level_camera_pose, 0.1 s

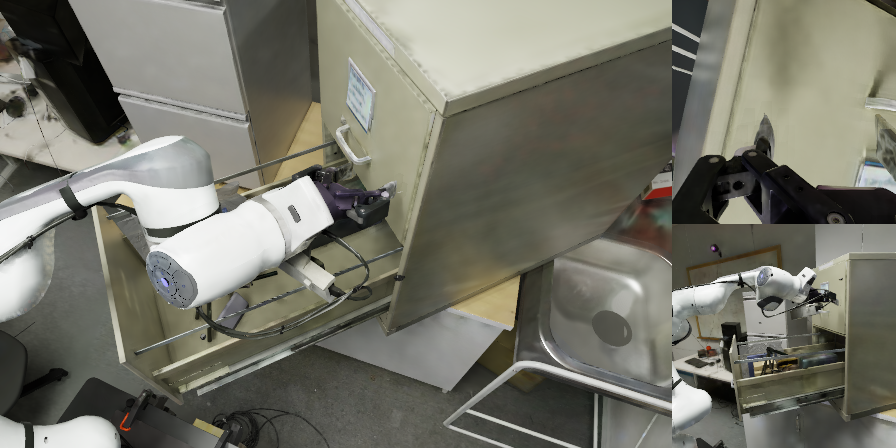R 65 540 447, 67 32 67, -74 21 64, 82. Camera 1107, 0 83 56, 100 1 0
R516635362567532567426521564082

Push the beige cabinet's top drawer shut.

R520633365565530570424522561081
